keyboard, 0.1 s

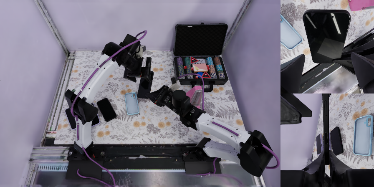R 35 744 421, -65 23 72, 52 83 19, 8. L 1 699 486, 49 85 20, 85 -43 -30, 86. Camera 965, -1 87 50, 100 1 0

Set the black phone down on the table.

R> x8 L> d3 f5 w1 i1 l1 x1
